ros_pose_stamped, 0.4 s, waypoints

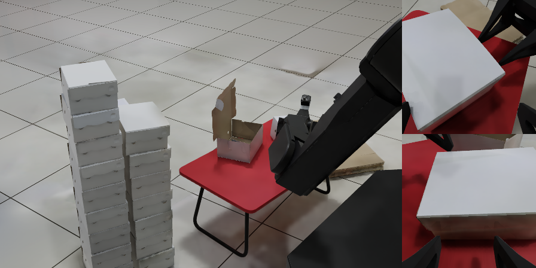R 406 -295 48, 52 77 -37, 82 -57 -1, 49. L 410 -182 86, 28 -74 -61, -93 -36 1, 100. Camera -272 1057 871, 58 -65 -49, -75 -66 -1
right_pose: {position: {x: 0.4060, y: -0.2945, z: 0.0480}, orientation: {x: -0.734, y: -0.382, z: -0.495, w: 0.265}}
right_gripper: {position: 0.0492}
left_pose: {position: {x: 0.4098, y: -0.1817, z: 0.0857}, orientation: {x: 0.739, y: -0.507, z: 0.364, w: 0.254}}
left_gripper: {position: 0.1000}

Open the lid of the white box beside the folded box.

right_pose: {position: {x: 0.4060, y: -0.2945, z: 0.0480}, orientation: {x: -0.734, y: -0.383, z: -0.495, w: 0.265}}
right_gripper: {position: 0.0502}
left_pose: {position: {x: 0.4103, y: -0.1803, z: 0.0763}, orientation: {x: 0.742, y: -0.509, z: 0.357, w: 0.251}}
left_gripper: {position: 0.0999}
